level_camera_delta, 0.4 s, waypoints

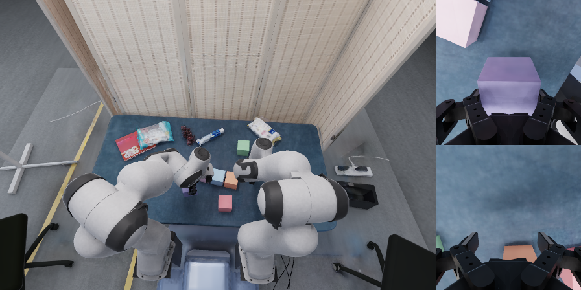R 209 1122 509, 0 100 1, -23 1 -97, 85. L -128 1106 437, -24 97 -4, 22 1 -98, 66. Camera 1231, 2 85 53, 100 -2 0

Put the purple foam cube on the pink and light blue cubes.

R623486499500499500499 L582475571498531501482
